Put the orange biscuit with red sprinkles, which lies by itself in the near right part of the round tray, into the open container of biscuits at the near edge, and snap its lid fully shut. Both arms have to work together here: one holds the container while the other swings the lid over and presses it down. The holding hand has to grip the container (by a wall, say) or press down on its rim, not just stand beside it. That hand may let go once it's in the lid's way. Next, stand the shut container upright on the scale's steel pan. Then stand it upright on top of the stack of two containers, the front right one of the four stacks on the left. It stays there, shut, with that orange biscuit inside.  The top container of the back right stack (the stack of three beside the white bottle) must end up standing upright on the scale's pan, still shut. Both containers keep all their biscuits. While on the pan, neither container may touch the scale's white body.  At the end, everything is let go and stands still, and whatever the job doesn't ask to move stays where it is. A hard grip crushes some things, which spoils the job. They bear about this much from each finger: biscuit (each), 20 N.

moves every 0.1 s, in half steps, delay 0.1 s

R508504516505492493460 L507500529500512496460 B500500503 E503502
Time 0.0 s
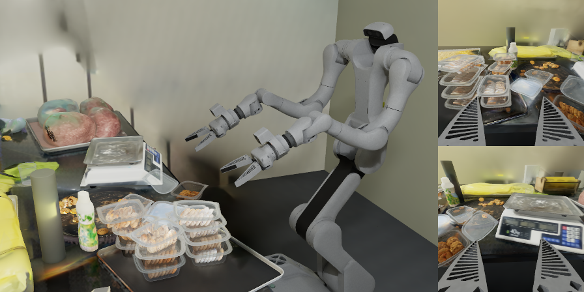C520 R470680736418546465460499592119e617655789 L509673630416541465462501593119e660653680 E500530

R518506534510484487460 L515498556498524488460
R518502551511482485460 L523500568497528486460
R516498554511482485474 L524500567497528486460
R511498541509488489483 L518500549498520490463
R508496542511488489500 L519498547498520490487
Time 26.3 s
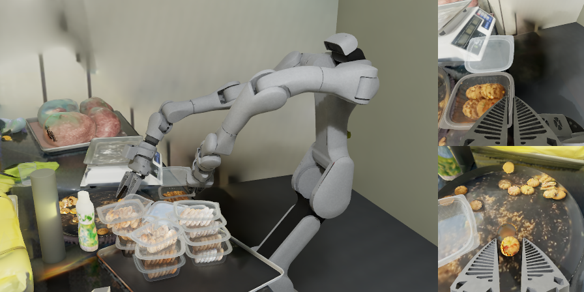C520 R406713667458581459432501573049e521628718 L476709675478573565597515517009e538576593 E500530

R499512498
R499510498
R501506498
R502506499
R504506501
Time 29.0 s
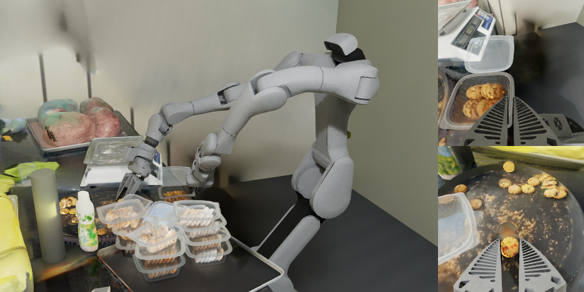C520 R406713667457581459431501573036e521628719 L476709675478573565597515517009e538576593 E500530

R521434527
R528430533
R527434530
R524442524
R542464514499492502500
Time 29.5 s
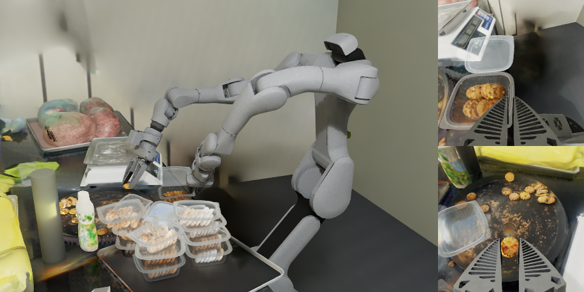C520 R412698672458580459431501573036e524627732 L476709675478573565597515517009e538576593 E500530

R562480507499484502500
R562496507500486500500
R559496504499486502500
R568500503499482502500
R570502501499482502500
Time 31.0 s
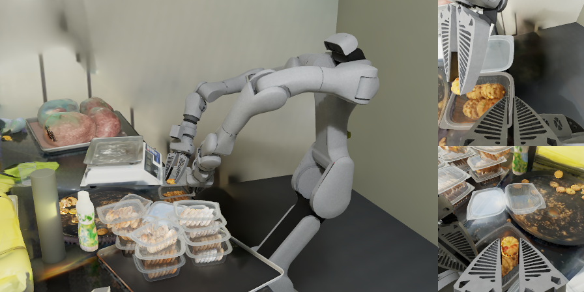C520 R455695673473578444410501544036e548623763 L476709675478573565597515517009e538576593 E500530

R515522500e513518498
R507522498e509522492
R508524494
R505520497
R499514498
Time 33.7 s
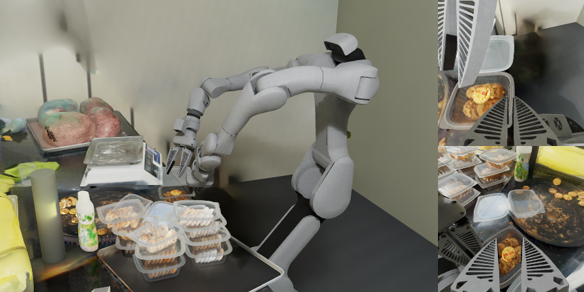C520 R457686675470575441410499544048e554622767 L476709675478573565597515517009e538576593 E500530

R556534572487508502500e617518535
R563546578485510502500e628536524
R564550581483512501500e634546511
R565550572484510499500
R552532567482510503500
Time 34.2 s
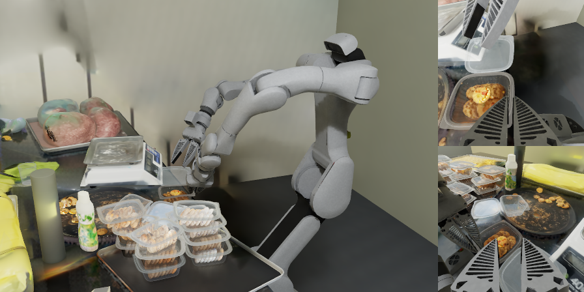C520 R463684692459564435414497551048e577626772 L476709675478573565597515517009e538576593 E500530

R540520572483512508500
R537520569483512508500
R534516570483510508500
R531512573483512510500
R527510572483512510500
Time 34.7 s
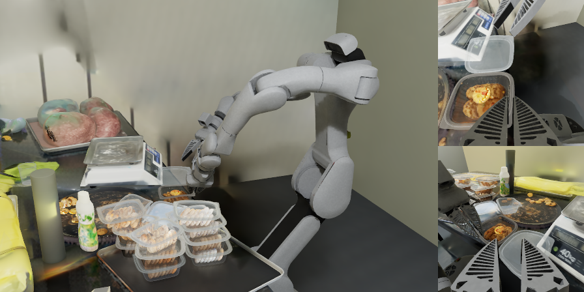C520 R471687708449550430419498558048e598633769 L476709675478573565597515517009e538576593 E500530

R528516570483512508500
R525520574485512510500
R524520563487510509500e525532463
R514536537490506506500e506534464
R503542520495504505500
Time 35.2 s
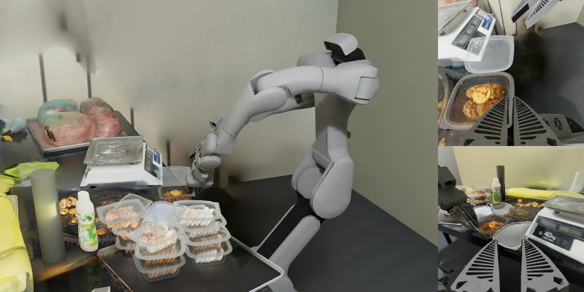C520 R477692724440536429424500565048e608639763 L476709675478573565597515517009e538576593 E500530

R499540510
R498528508498502501500
R499524504
R498522501
R498518499
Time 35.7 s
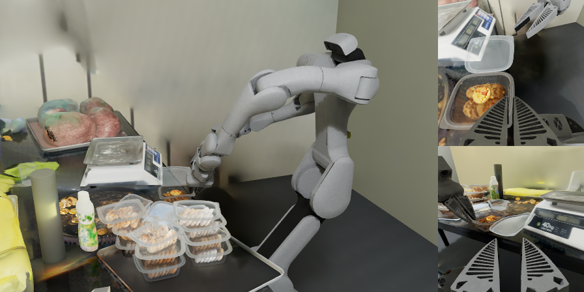C520 R478700726438534429425500566048e606644758 L476709675478573565597515517009e538576593 E500530

R498514499
R498512499
R500512500
R501514498
R501512498
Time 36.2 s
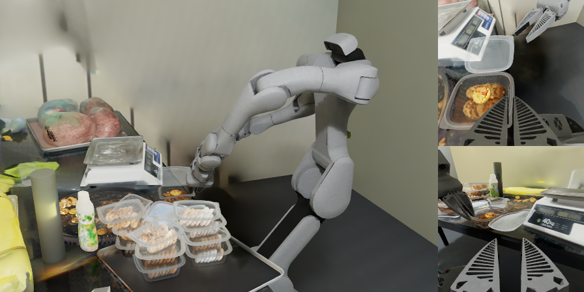C520 R477704726438534429425500566048e604646757 L476709675478573565597515517009e538576593 E500530

R499506498
R498500499
hold
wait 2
R483506481500500500495
R465514461500500500495
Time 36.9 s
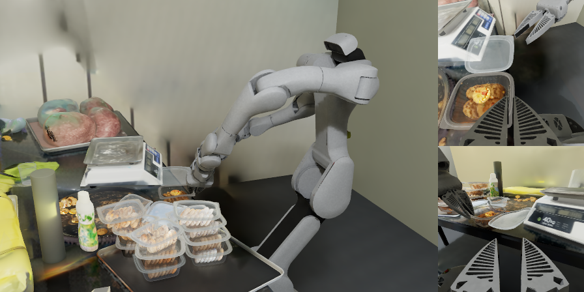C520 R477705725438534429425500566047e603647756 L476709675478573565597515517009e538576593 E500530

R452516449500500500494
R446512447499500502494
R460508466499502502495
R459502468500502500494
R454502456500500500494
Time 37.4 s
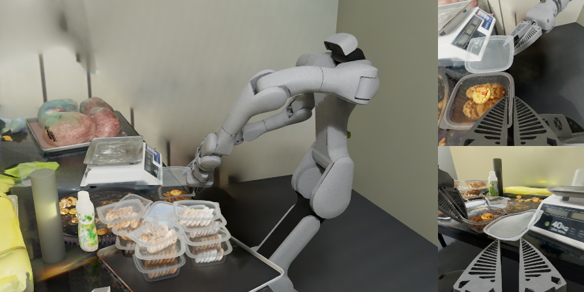C520 R467709715438533429425500566036e597651752 L476709675478573565597515517009e538576593 E500530

R466496465500500500494
R482466491500500500494
R494444500500500500494
R500436494502502499494
R509444482504500495494
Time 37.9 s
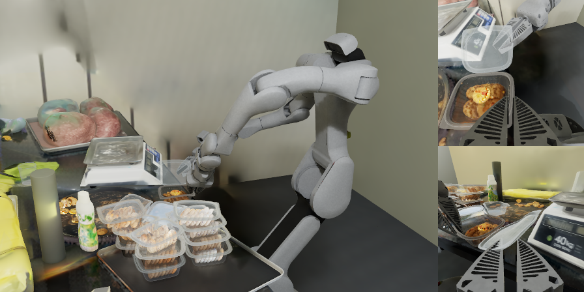C520 R461701709437533429425499566024e595650753 L476708675478573565597515517009e538576593 E500530

R515448469506498493494
R515454463506500493494
R516462451506500493494
R516470444504500493495
R516480438504500493495e506500500
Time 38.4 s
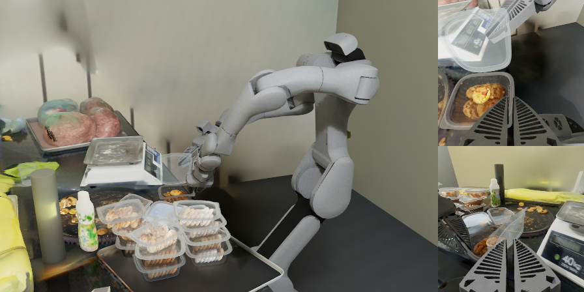C520 R463688700439538431425499566012e600645759 L476708675478573565597515517009e538576593 E500530

R516490438506500493495e502504494
R511496462503500497495
R506502464502500499500
R504510464503500497500
R507506460
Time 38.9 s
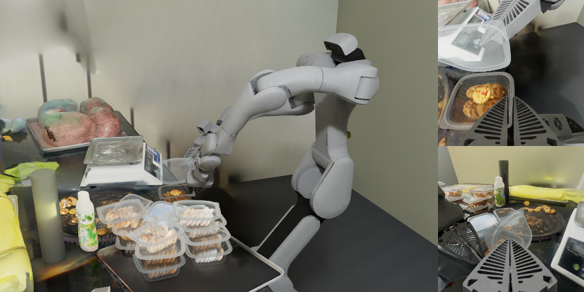C520 R465687688440543432425500566000e600645758 L476708675478573565597515517009e538576593 E500530

R503502476502500499500
R502506480
R501510482502500499500
R502508484
R501506488
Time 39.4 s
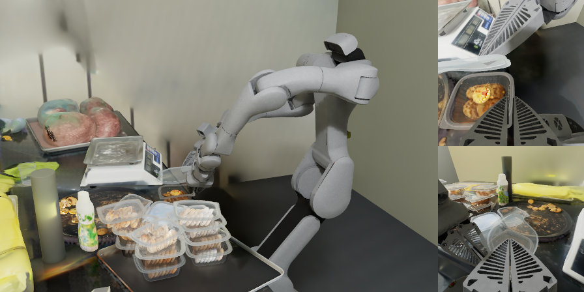C520 R466689682441545433425501566000e599647757 L476708675478573565597515517009e538576593 E500530

R501506488502500499500
R501508488
R501506488
R500506492
R501502496
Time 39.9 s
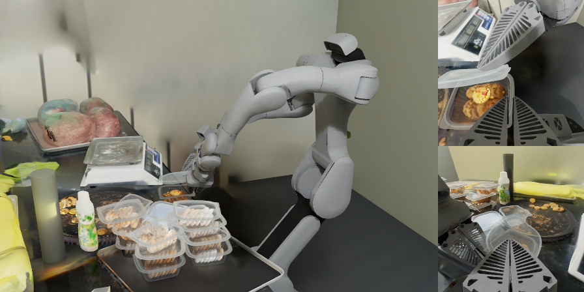C520 R467690679441546433425500566000e599647756 L476708675478573565597515517009e538576593 E500530

hold
hold
hold
hold
L500500500500500500521
L500500500500500500521
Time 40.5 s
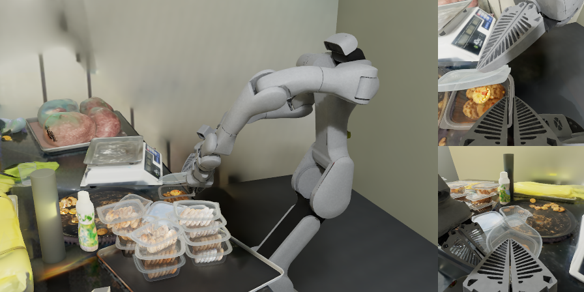C520 R467690678441546433425500566000e599647756 L476708675478573565597515517013e538576593 E500530

L500500500500500500513
hold
hold
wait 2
L507480481
L513460460
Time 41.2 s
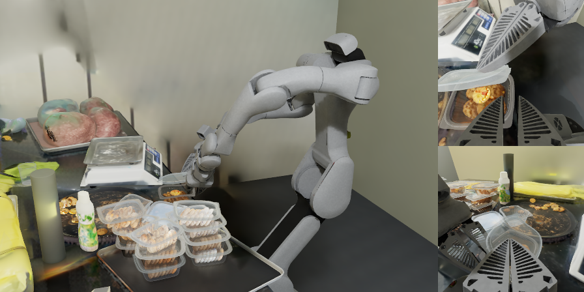C520 R467690678441546433425500566000e599647756 L476708675478573565597514517028e538575592 E500530

L513446446
L511442445
L510446451
R499512489 L510446449
R498522477 L515446446e527450447
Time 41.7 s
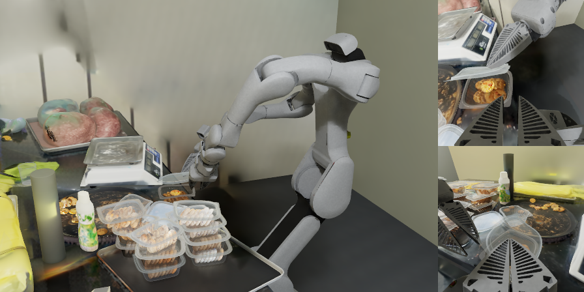C520 R467691678441546433425500566000e598647756 L480697663478573565597514517028e542563583 E500530

R496522470 L515446448e530454446
R491514473505500497500 L511450445500496500500
R493516475509500492500 L511454439500492500500
R493512475510500493500 L512454437500492500500
R493508479508500494500 L507454438501486498500
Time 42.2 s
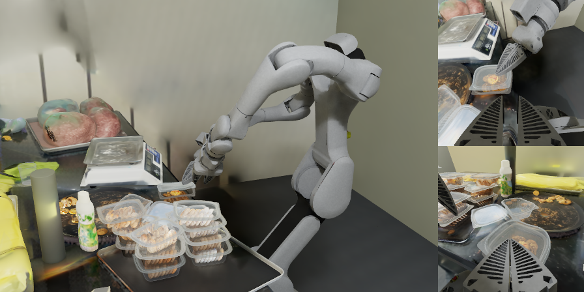C520 R467698673443552436425500567000e595649754 L484685650476572565597514520028e549552572 E500530

R494504486505498495500 L503454438502480499500
R494506490504498495500 L500460440502478499500e552474436
R496502493 L499472458502486499500e541490445
R497502495 L500480465502488499500
R497504497 L501482467502488499500
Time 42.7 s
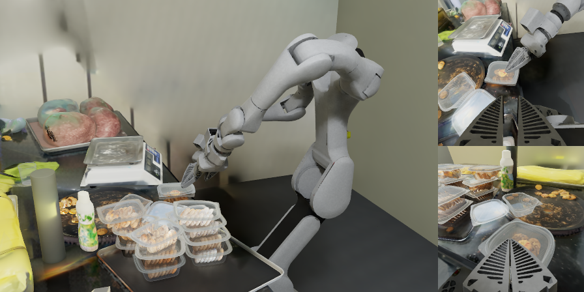C520 R467700670446557438425501566000e591650754 L485676637469571563594512533028e559546560 E500530

R497504497 L501482467501488498500
R497498497 L499484473501490498500
R497496497 L500488477500492500500e528500468
R497498497 L502492480500492500500e526506468
R497500497 L502494484501494498500
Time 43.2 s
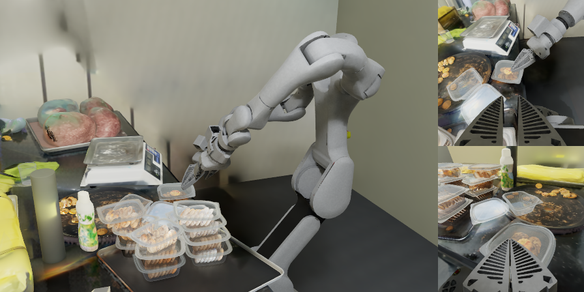C520 R467702670446557438425501566000e591650754 L485672631464571561591511541028e564543555 E500530

R497500497 L504496487501496498500
R497498497 L502494486501496498500
R497498497 L502494484501494498500
R497498497 L503496488e518506480
R497498497 L502500494e513508483
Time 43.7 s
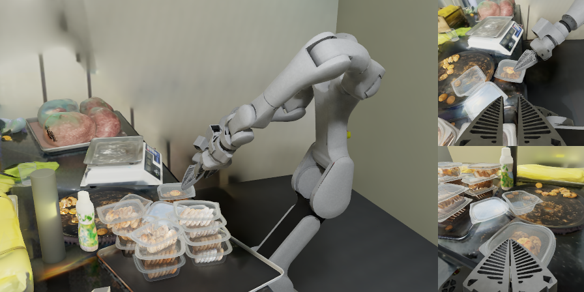C520 R467702670446557438425501566000e591650753 L485670628462570560589510544028e567543552 E500530

R497496497 L503504497
R499498498 L504506499
L504504499
L504504499
L504502501
hold
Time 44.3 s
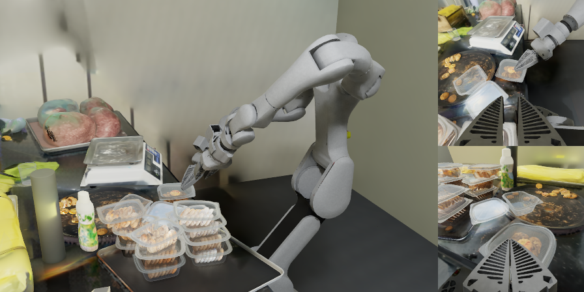C520 R467702670446557438425501566000e591650754 L485670627462571560589510545028e569544550 E500530

hold
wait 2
R512476508499502502540 L502488480500492500500
R525452515499502504540 L502474457502484499500
R534470520494508507540 L499462439505476497500
R538498521488514511540 L497454437504474499500e578498452
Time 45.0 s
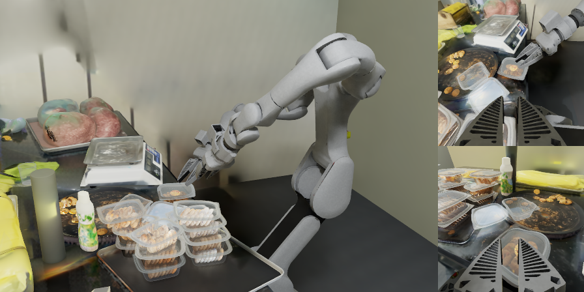C520 R468695672443554438426499567039e595649754 L486668622459571558586508551028e574543547 E500530

R532510519488514511540 L496460447502480501500e571508454
R527510520487516511540 L497462445504480499500
R523510521485518515540 L499458439505476497500
R526514520487514511532 L498460448504478499500
R525514522487516511517 L496458447504480501500e576526466
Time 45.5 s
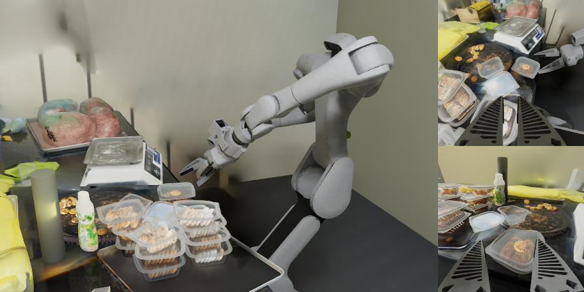C520 R473695675430539440435498576109e614648749 L487660608450570551574504567028e590543538 E500530

R524512524487518515506 L498458441504478499500e581538463
R523514521488516511500 L500466448504480499500
R521526522488514511500 L499468460504482499500
R517536519488514511500 L500472465502484499500
R515538519489512509500 L498476470502488501500
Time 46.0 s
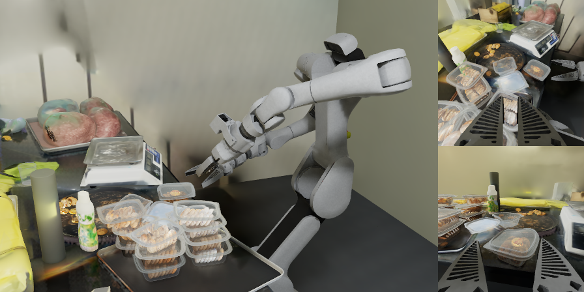C520 R478698679419524446444499583119e625648741 L487653596444570544563501578028e605548533 E500530

R505526512495508505500 L498486485502494501500e521518491
R498520506 L497494495e510516493
R497516503
R497516503 L502504499
R500514500
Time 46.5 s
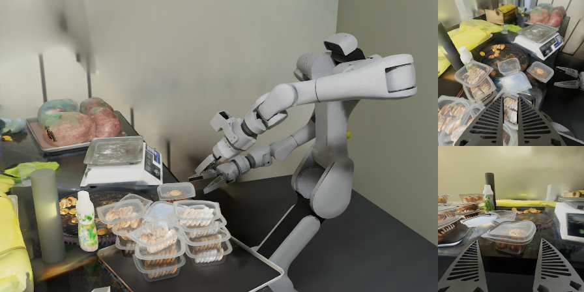C520 R479704681416520449448500585119e626650735 L487650593442569543560501580028e609550532 E500530

R500512500
R500512500
R498512501
R498506501
R500502500
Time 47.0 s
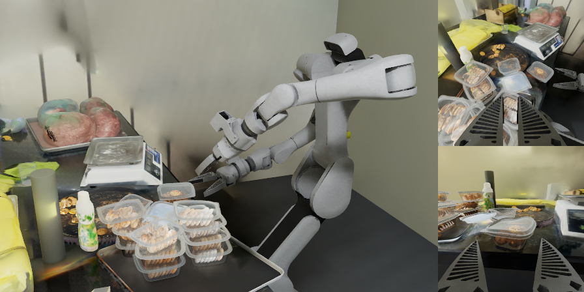C520 R479708681416520449448500585119e625651734 L487650593442569543560501580028e609550532 E500530

hold
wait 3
R482508491500502500500
R466516480500506500500
R457514477
R458512478
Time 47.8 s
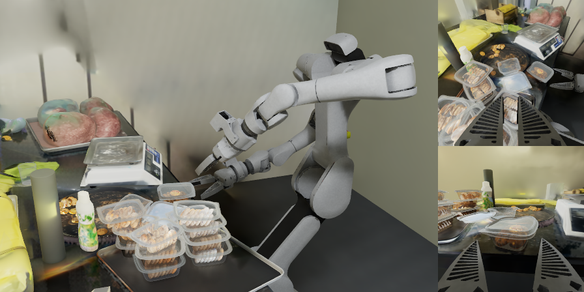C520 R476710678415519451450500586119e622653731 L487650593442569543560501580028e609550532 E500530

R470506487
R474504490
R476506491
R476508491
R485506496
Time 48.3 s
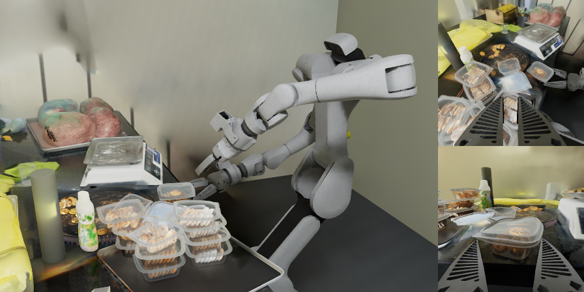C520 R469711674415519451450500587119e617657728 L487650593442569543560501580028e609550532 E500530

R487504496
R487504494
R487504496
R487506496
R487506496
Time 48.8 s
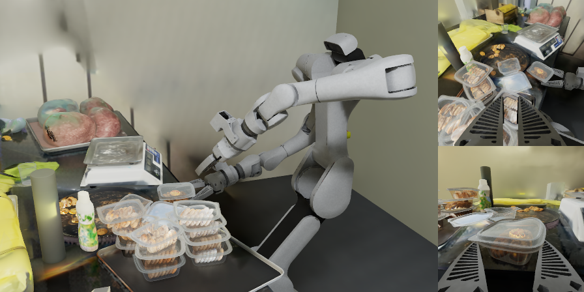C520 R466712673415519451450500587119e614658727 L487650593442569543560501580028e609550532 E500530

R487504496
R492504498
R496504499
hold
hold
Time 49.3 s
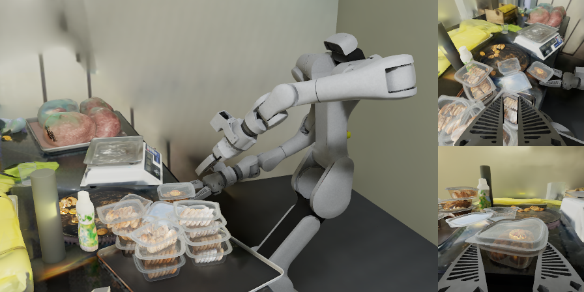C520 R464712672415519451450500587119e612659726 L487650593442569543560501580028e609550532 E500530

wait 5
R499500502500502500460
R500500500500502500460
R502500501500500500460
R502500501500500500460
R502500501500500500460
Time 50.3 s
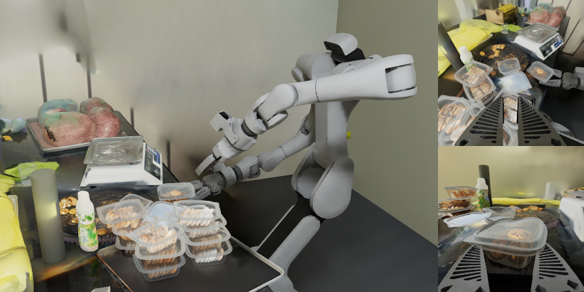C520 R464712672414519452451500587108e612659726 L487650593442569543560501580028e609550532 E500530

R501472504
R498442508
R495412517
R497402518
R497396518
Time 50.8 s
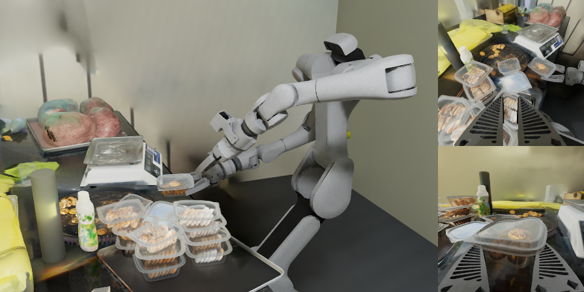C520 R463700673415519452451500587108e615657729 L487650593442569543560501580028e609550532 E500530

R495398519
R474408532500504500490
R455420541500506500490
R444450544500508500490
R436468542499510502490
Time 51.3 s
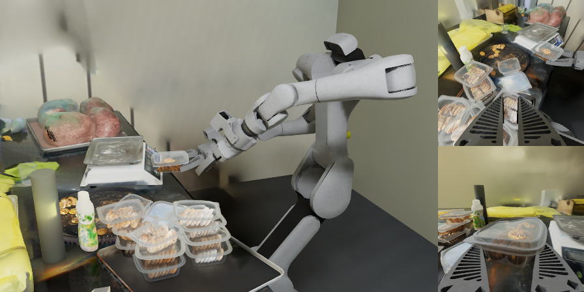C520 R457679681413520454453500588108e615655735 L487650593442569543560501580028e609550532 E500530

R435480544499510502490
R433486545499510502490
R431490545499510502490
R431490547499510502490
R432488547499510502490
